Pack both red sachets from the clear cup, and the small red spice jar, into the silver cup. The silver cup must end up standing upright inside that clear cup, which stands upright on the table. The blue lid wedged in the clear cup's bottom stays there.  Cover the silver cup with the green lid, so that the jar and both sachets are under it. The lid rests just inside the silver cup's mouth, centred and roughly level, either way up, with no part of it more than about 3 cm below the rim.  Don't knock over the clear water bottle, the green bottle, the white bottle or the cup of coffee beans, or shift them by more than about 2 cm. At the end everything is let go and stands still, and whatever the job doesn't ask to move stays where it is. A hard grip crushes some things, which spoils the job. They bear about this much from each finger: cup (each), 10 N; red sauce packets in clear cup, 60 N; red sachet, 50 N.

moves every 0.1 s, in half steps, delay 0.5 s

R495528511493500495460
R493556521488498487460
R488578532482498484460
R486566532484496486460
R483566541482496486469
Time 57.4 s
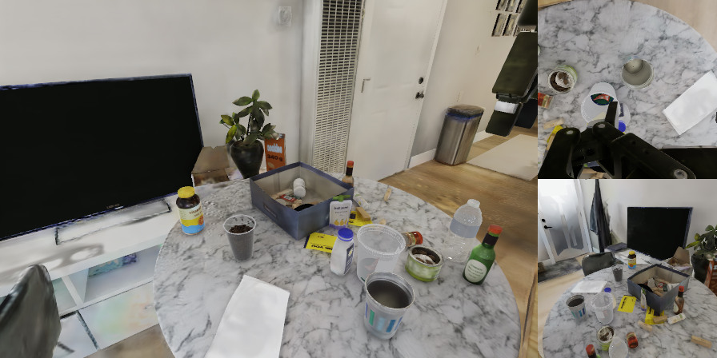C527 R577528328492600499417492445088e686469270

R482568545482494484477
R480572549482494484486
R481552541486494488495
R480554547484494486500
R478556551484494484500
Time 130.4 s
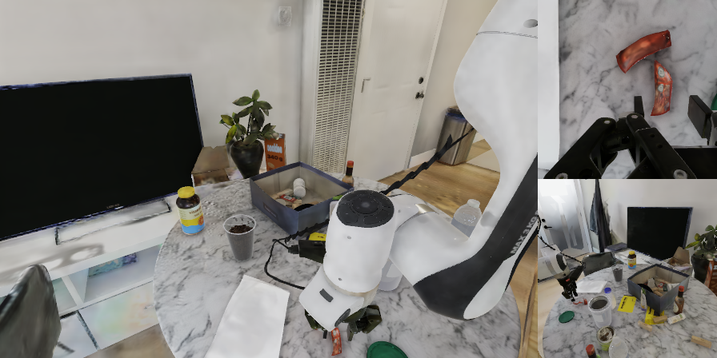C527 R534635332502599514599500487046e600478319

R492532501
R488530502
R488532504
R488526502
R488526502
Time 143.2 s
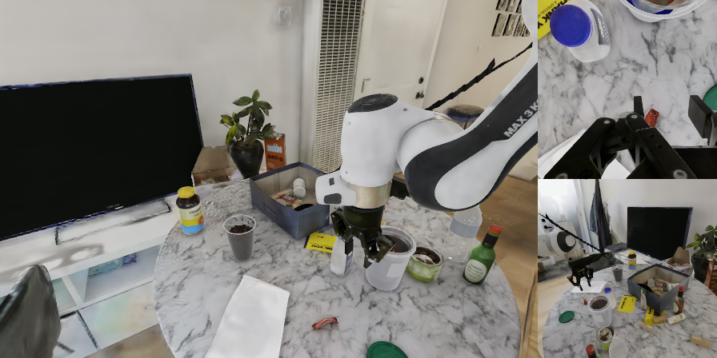C527 R548608356510599510558503418047e623464320

R456556475496514501500
R463552483496512501500
R470546488496512502500
R474542489498512502500
R478538489498510502500
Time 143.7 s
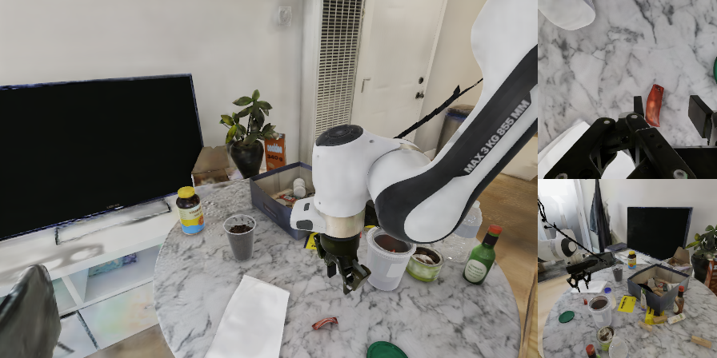C527 R538619349513599508547501412047e611471322

R480534488498508502500
R483528490498506502500
R485526492498506502500
R485524492498506502500
R485524492498506502500
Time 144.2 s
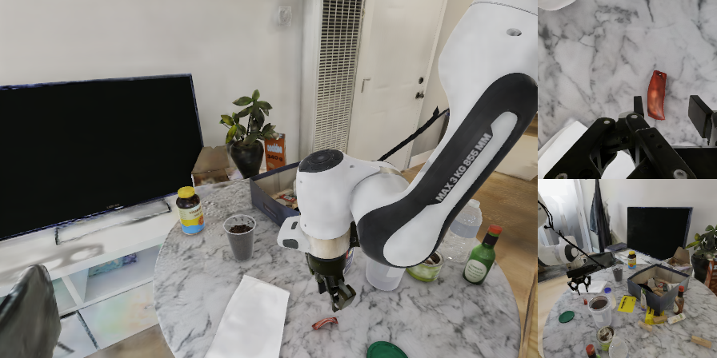C527 R533627346514599506540500408047e603477324

R487520494498506502500
R489516493
R491510495
R491506495
R494504497
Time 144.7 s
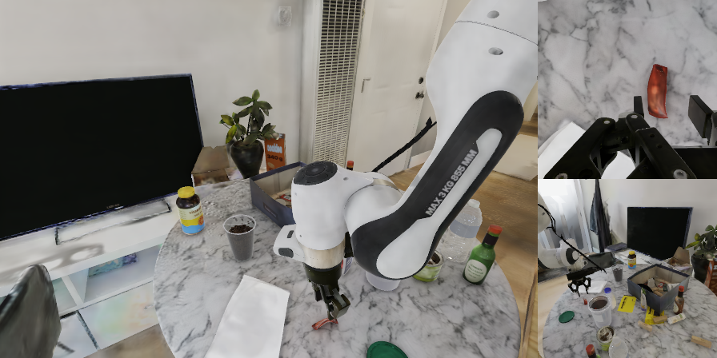C527 R531632345514599506537500407047e600481325

R494504497
R496504497
R497504494
R499504496
R499502496
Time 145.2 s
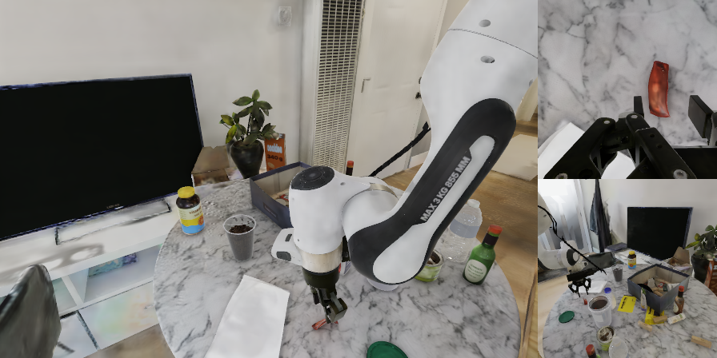C527 R530634345514599506536500407047e598482325

hold
hold
hold
hold
R502510504500492498500
